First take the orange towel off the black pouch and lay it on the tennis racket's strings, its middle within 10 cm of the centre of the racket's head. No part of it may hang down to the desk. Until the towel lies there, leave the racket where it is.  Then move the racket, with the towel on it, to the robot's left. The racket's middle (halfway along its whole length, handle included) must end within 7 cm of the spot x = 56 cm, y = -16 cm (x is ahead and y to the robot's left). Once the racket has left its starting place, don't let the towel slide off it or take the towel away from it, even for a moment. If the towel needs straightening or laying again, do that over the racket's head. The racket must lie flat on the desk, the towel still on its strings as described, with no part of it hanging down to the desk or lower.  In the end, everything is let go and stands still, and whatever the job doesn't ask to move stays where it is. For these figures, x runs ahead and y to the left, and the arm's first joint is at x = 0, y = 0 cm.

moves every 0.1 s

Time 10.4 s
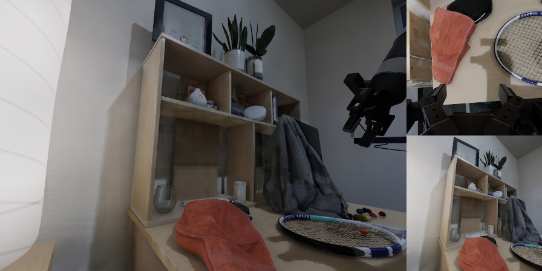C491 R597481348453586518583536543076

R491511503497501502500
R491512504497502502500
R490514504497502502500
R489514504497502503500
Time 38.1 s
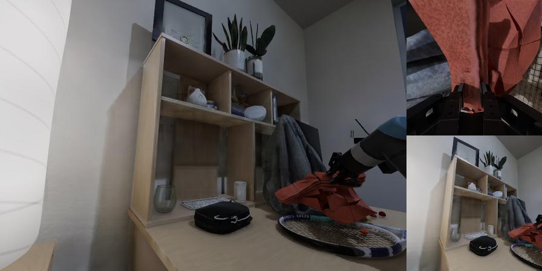C491 R628510411500550587501587450021

R500505487
R499507483
R499506483
R499506483
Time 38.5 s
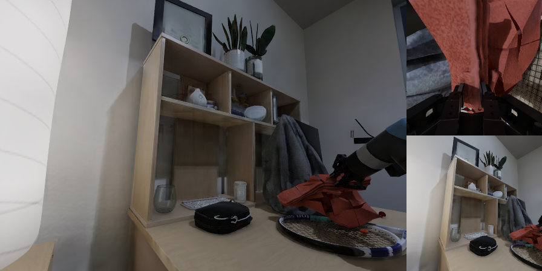C491 R628512406500550587501587450021

R500504488
R500505489
R500506488500501501490
R500509485
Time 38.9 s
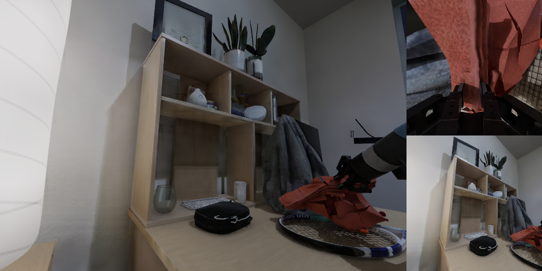C491 R628514402500550587500587450021

R500510484
R500512484
R500509489
R500510489
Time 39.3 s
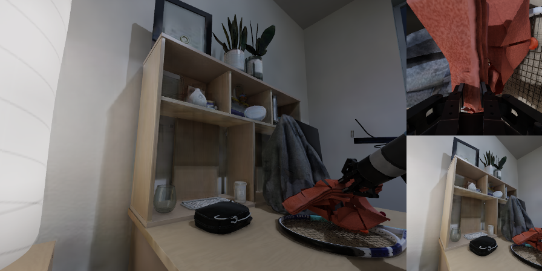C491 R629516397500550587499587450021

R501511488499501499490
R501514485
R501514486
R501514485
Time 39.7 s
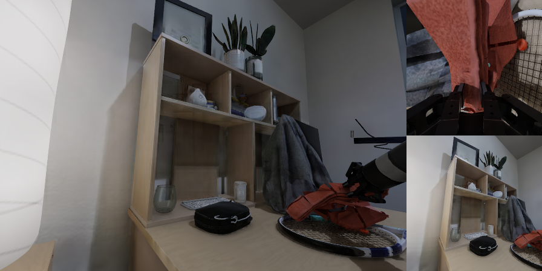C491 R629519394501550587500587450021

R500511489
R500512490
R501513490500501500490
R501516487
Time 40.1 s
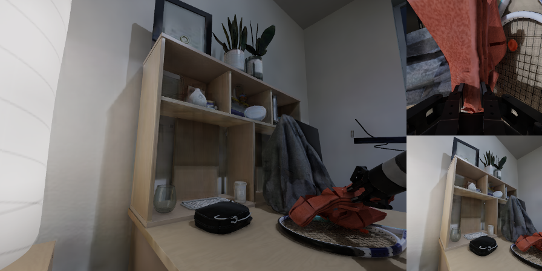C491 R629522390501550587499587450021

R501516487
R501516487
R501512490
R501513491
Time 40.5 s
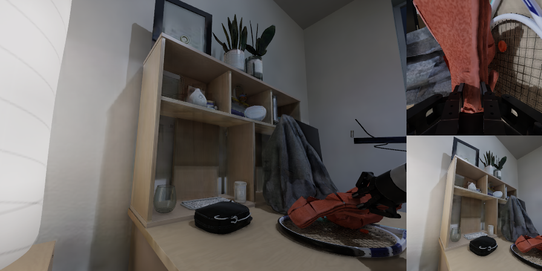C491 R630526386502549587499587451021

R501514491499501500490
R501517490
R501516490
R501515491
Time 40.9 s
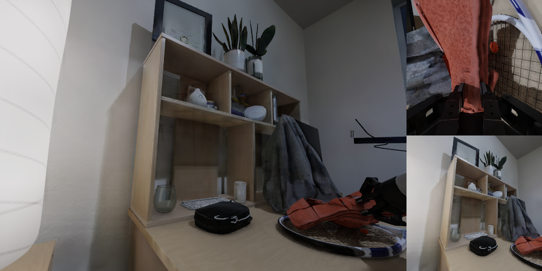C491 R630530383502549587498587451021

R501512493
R501511495
R501511496
R501513496
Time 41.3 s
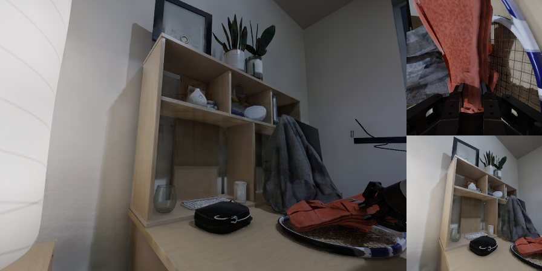C491 R631533382502549587498587451021

R501512496
R501511496
R501510496
R501509497
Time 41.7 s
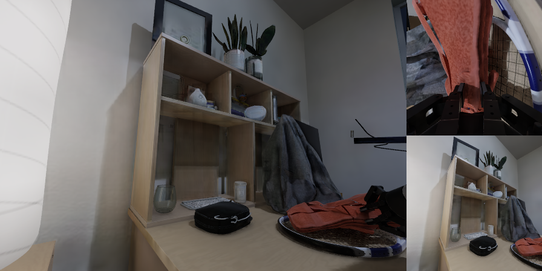C491 R631535381502549587498587451021

R501509497
R501508497
R501508497499501500490
R501507498
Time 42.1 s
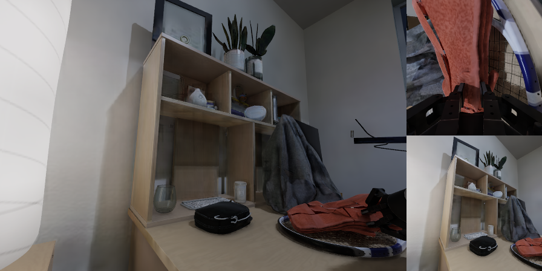C491 R631537381503549587498587451021

R500507499
R500507499
R500506500
R500506500
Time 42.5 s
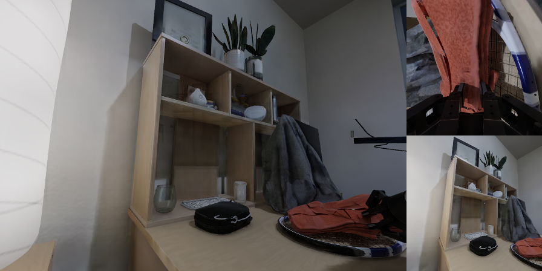C491 R631538381503550587498587450021

R500506500
R500506500
R501505500
R501505500
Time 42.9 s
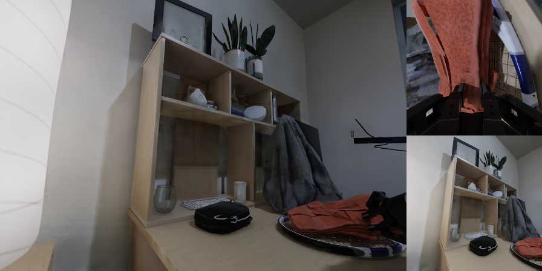C491 R631539381503550587498587450021

R501506500
R500506500
R500506501
R500505501
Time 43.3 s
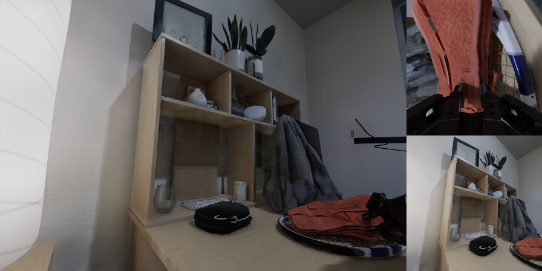C491 R631540381503550587498587450021

R500504500499500500522
R500503500499500500522
R501503500499500500522
R501502500500500500515
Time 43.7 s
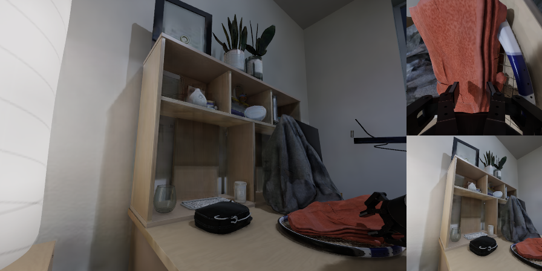C491 R631541381503550586498587450042

hold
hold
hold
hold
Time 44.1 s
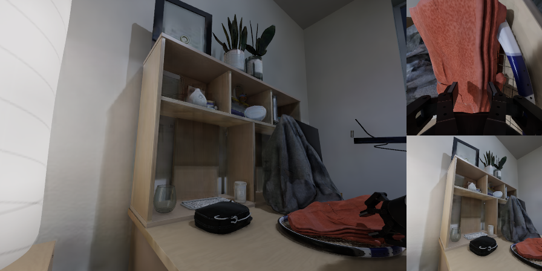C491 R631541381503550587498587450043

hold
hold
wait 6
R500496495
R499493491
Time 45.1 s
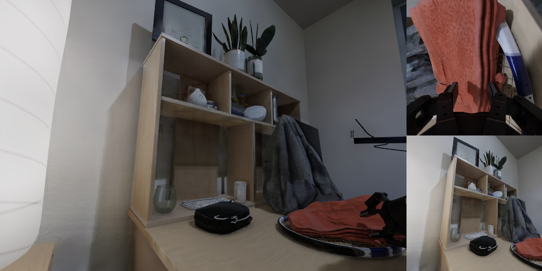C491 R632541380503550586498586450043

R499489487
R499488487
R499487486
R499488487
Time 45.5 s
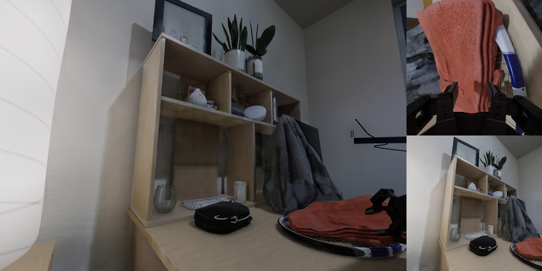C491 R631537375503550586498586450043

R497487488499501500500
R495487489497501500500
R493485489497501500500
R493486489497501500500
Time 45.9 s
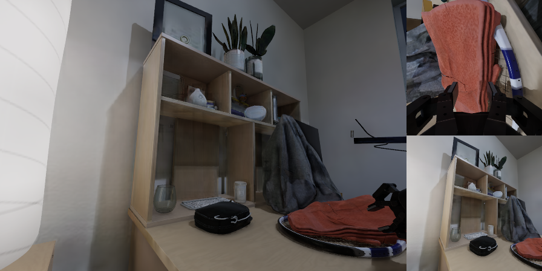C491 R630534371504553585498585447043

R495489493
R495491494492503499500
R494491495486505498500
R491488494481506498500
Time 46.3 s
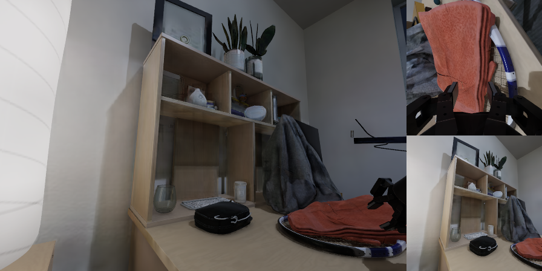C491 R628531369509564577497577436043

R489487496482506498500
R488488497482506498500
R487487498482507498500
R486487499482507498500
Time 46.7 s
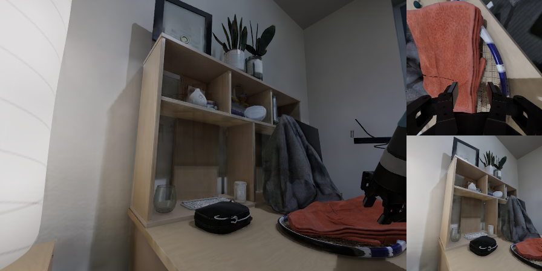C491 R624529368517580558494560420043

R486487499482506498500
R485488499482506498500
R486487499482506499500
R485487499483507499500
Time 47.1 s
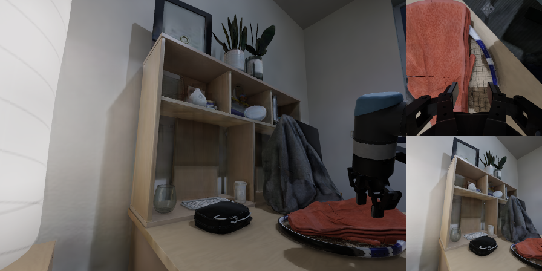C491 R619526367523590536489539409043

R486487499483506498500
R486487499482506498496
R486488499481506498500
R491492500488505499500
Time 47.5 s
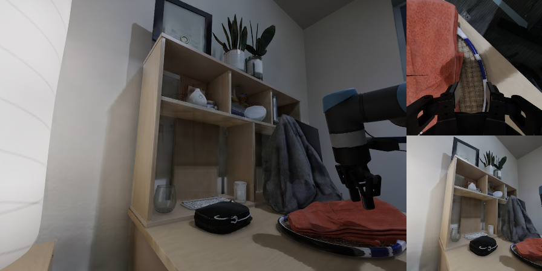C491 R614522366527595513483518403039

R496496501496502499500
hold
hold
hold
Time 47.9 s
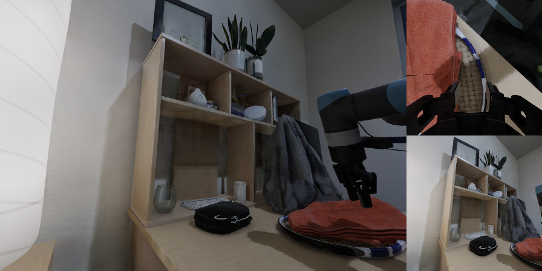C491 R614521367528595511482517403039

hold
R504504499498497503500
R508508499497494505500
R511512499496492506500
R510511500497492505500
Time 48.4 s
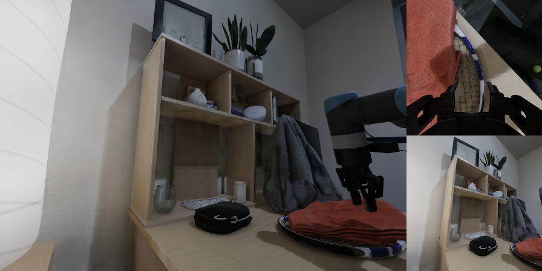C491 R616525366522597510488512401039

R510511500497492506500
R510510500497492506500
R511511499496492506500
R510510499496492505500
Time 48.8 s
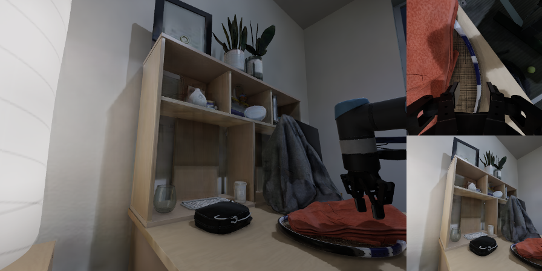C491 R620529366514599507497507400039

R510511499496492506500
R510510500497491506500
R511511500497491507500
R510510500497492506500
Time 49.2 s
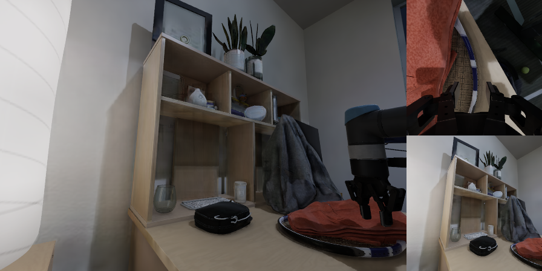C491 R623533366507600504507503400039

R508512500497494505500
R506513500498495503500
R506514499498496503500
R506513499498496503500
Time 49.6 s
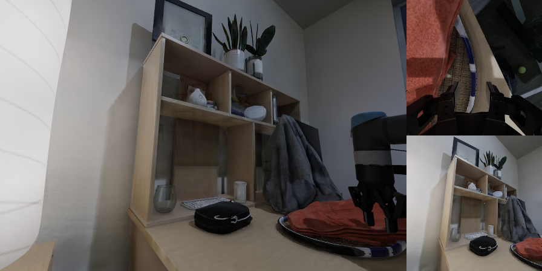C491 R625537366502600501514501401039

R505512499498497502500
R503512500
R502511500
R501511500
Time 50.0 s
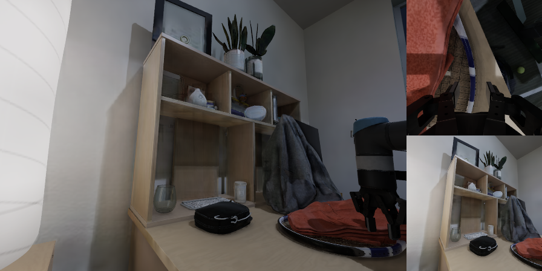C491 R626542366500600500516500401039

R501510499
R501509499
R501508499
R501508499
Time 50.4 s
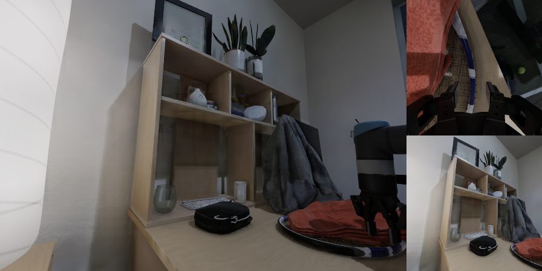C491 R626544366500600500516500401039

R501508499
R501507499
R501506499
R501504499
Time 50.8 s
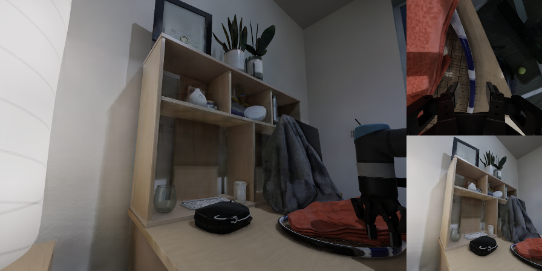C491 R626546366500600500516500401039

R501504499
R501504500
R501505499
R501505499
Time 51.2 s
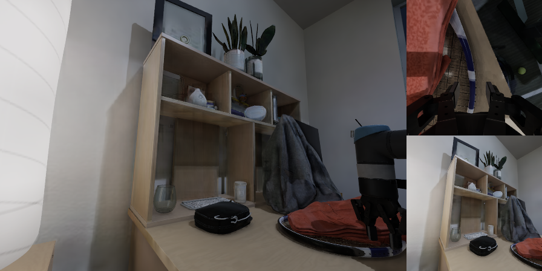C491 R626547366500600500516500401039

R501505499
R501504500
R501504500
R501504500
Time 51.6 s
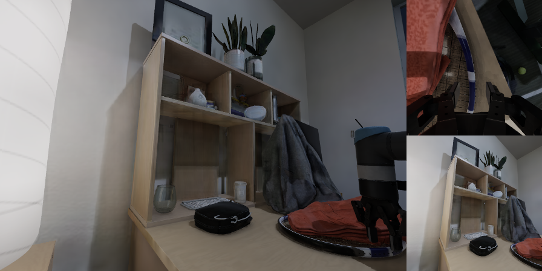C491 R626548366500600500516500401039

R501505500
R501504499
R501504499
R501504499
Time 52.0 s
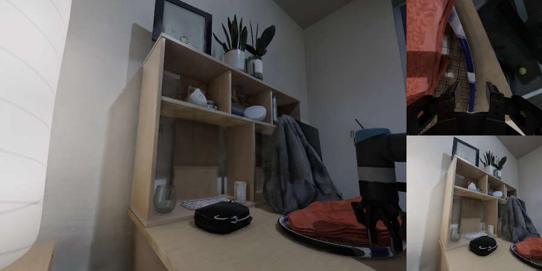C491 R626549366500600500516500401039

R501504500
R501503499500500500460
R501502499500500500460
R501502499500500500462
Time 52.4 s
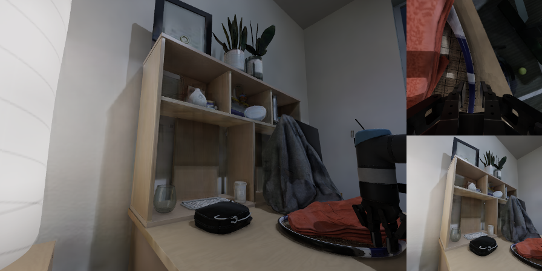C491 R626550366500600500516500401017

R500501500500500500477
R500501500500500500490
R500501500500500500489
R500501500500500500489
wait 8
R500495501497500500490
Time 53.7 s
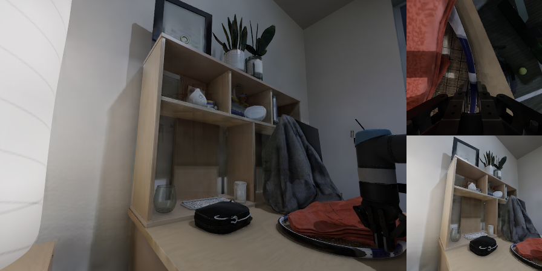C491 R626550366500600500516500401011

R500489502495500499490
R500485503493500499490
R498484502494499499490
R496483502493499499490
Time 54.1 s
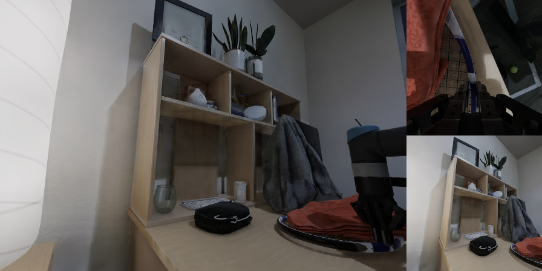C491 R626546366501600491517491402010

R496482502494499499490
R492487498496499500490
R489492494499498500490
R485496491501497500490
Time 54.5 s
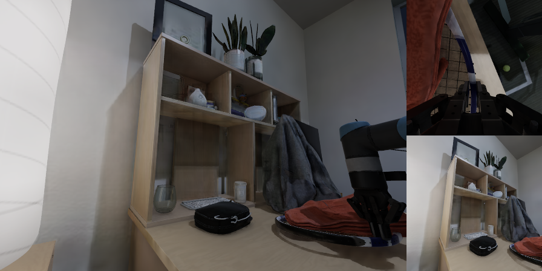C491 R624542364502599486518486403010

R486495491501497500490
R490496494
R491496494500498501490
R489497492500498500490
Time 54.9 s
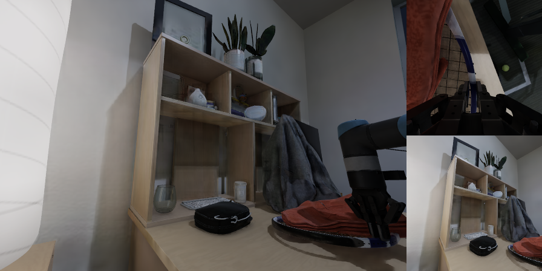C491 R620542362503599486521486403010

R486497489501497500490
R485497489501497500490
R486497490501497501490
R489498492
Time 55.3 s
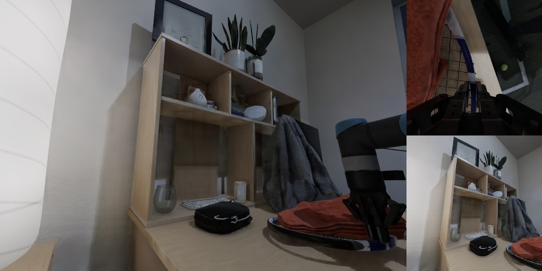C491 R616542358503599486524486404010

R489498492501498500490
R488498491500498500490
R486498489500497500490
R486498490500497500490
